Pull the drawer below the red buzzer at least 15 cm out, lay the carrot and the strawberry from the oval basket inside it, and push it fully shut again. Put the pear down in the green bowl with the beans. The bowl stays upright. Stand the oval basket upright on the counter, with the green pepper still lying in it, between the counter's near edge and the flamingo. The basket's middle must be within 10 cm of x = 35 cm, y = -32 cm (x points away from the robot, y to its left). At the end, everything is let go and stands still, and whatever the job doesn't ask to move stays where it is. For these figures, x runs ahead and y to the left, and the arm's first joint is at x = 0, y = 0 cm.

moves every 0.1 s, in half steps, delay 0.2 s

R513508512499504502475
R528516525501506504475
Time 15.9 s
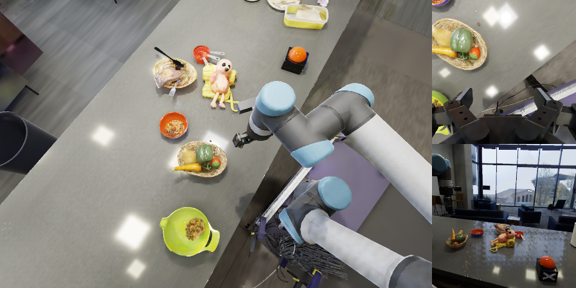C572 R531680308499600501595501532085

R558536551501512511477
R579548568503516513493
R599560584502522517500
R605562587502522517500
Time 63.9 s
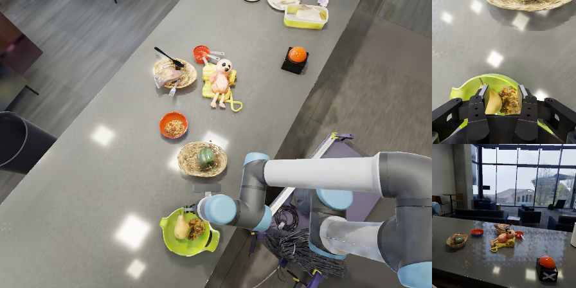C572 R484725258469595506595531500036

R598508596506576524500
R589512591506576524500
R580518586506576524500
R552534575503554518500
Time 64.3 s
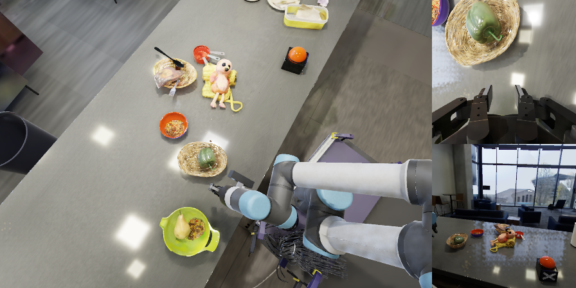C572 R502727275462589527578546458032

R533544567503534511500
R508546546501512504500
R498538531
R494520513
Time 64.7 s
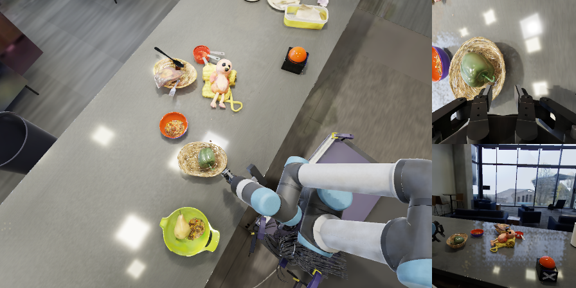C572 R512734289464584540556554438032

R498508506
hold
hold
hold
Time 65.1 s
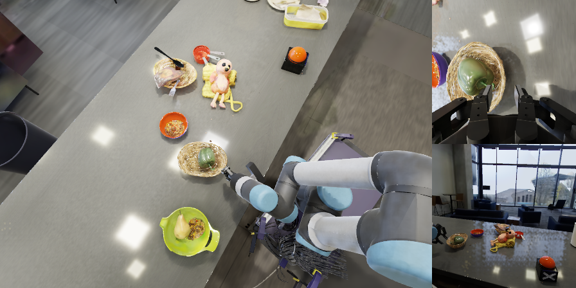C572 R511737291464584541555555437032

R496510507
R492522514500498500500
R486538521
R483544522500496500500
R482542520
R483536518
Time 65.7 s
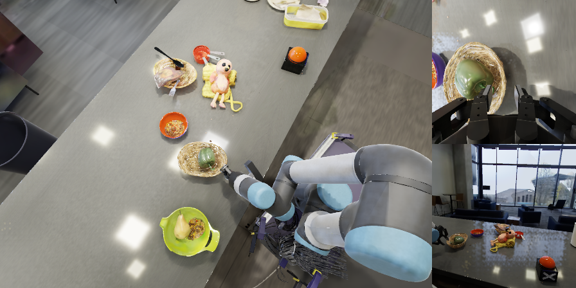C572 R510742294463584541556555437032

R486526515
R488522513
R493512509500500500468
R495506505500500500468
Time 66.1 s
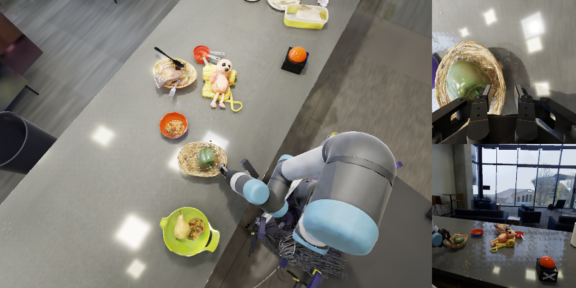C572 R507748297463584540556554438032

R498500501500500500470
R498500501500500500486
R498502501500500500493
R498500501500500500493
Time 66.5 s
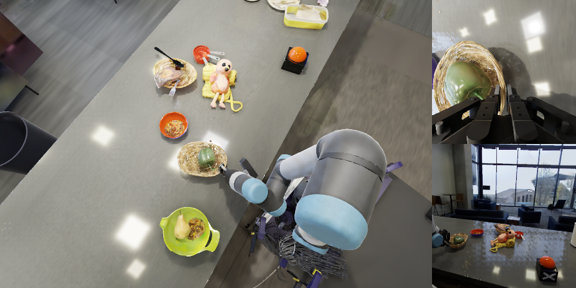C572 R506749297463584540556554438007

R500500500500500500493
hold
hold
hold
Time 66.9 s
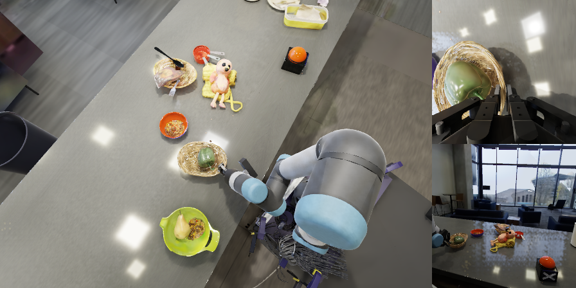C572 R506749298463584540556554438007

hold
R500480500
R500458500
R506414508500504500493
R515388514500506500493
R551406549501532502493
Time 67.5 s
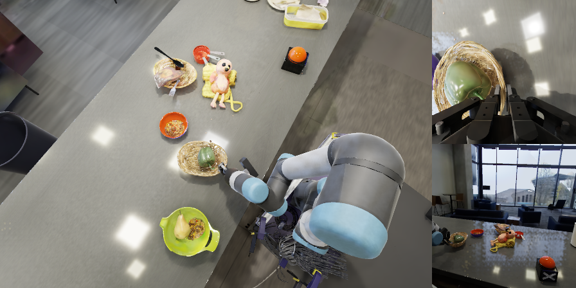C572 R507745298464584540557554438007

R582444577501554502493
R607482600501570502493
R607488602502568501493
R608496605500566500493
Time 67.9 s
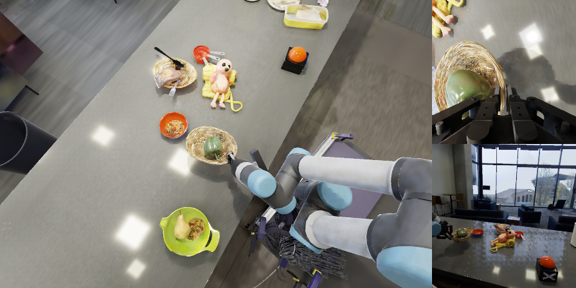C572 R517731307473584547541554427007

R605496606500566500493
R602496609500566500493
R600498611500566500493
R597498614500564500493
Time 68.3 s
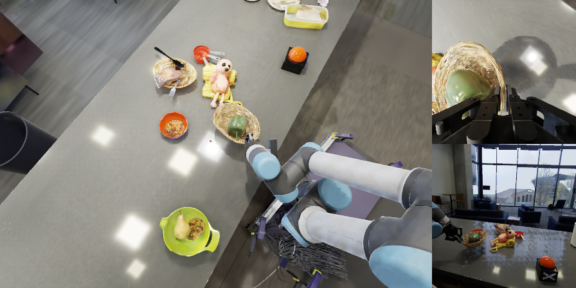C572 R536730326495584554507554416007

R597498614500564500493
R591508612502562501493
R586520609502564501493
R556552574500540500493
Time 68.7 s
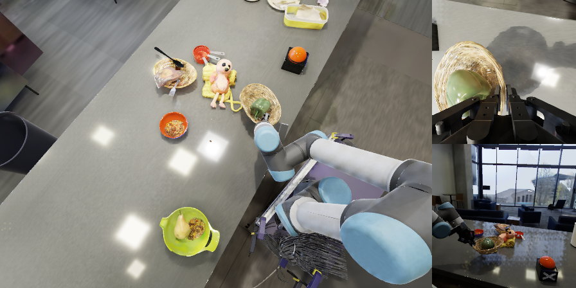C572 R556730349520584550469554422007

R531576540500518500493
R507574510
R505556505
R502538501
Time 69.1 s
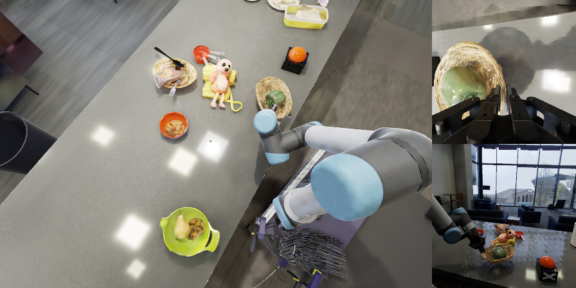C572 R564740359528584546456554428007

R502534499
R501520498
R500508500
hold
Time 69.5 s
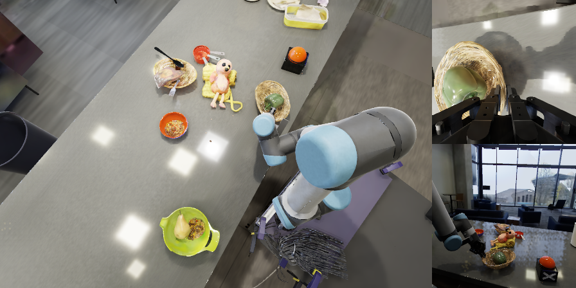C572 R564747359528584547456554429007

hold
R500500500501500498525
R501500498501500498525
R500498500500500500525
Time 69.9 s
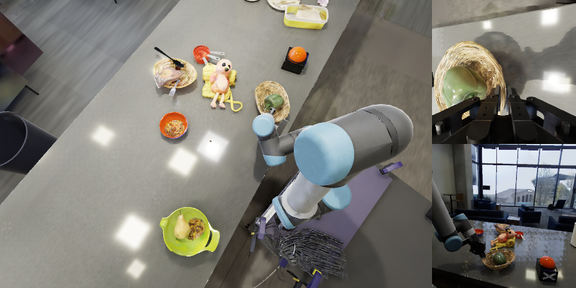C572 R564748359528584547456554429007

R498498499500500500512
R493478490
R487460478
R477432464
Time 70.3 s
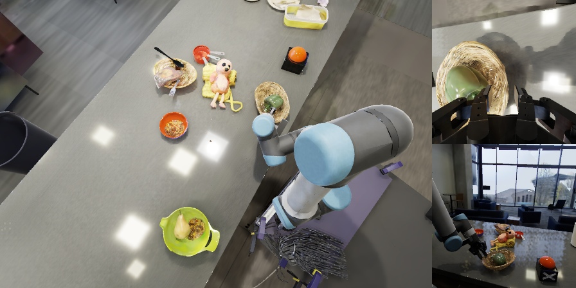C572 R564747359529584546456554428032

R471418455
R475426462
R483444472
R493474490
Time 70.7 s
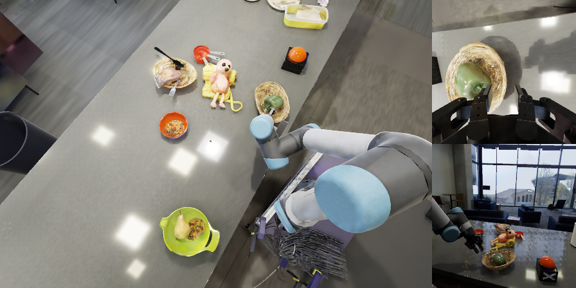C572 R560736352529584546457555428032

R495486495
hold
hold
hold
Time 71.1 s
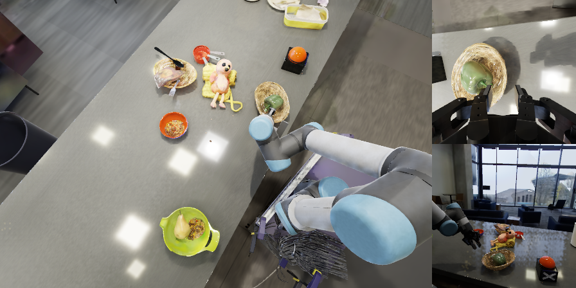C572 R558731350529584546456555428032

hold
hold
hold
hold
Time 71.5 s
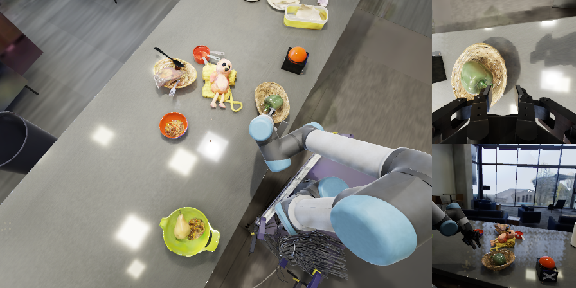C572 R558731350529584547456555429032

hold
hold
hold
hold
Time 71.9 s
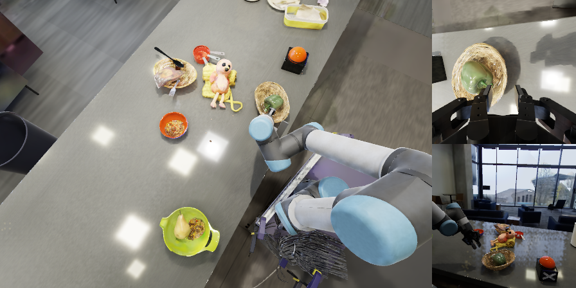C572 R558731350529584547456555429032

hold
hold
hold
hold
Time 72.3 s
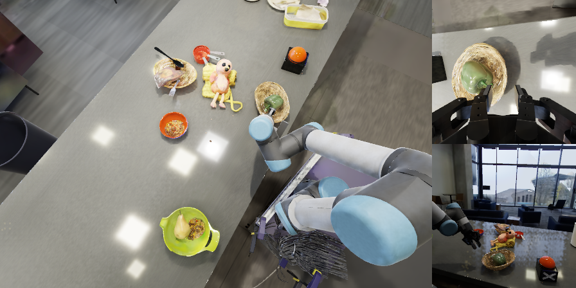C572 R558731350529584547456555429032

done
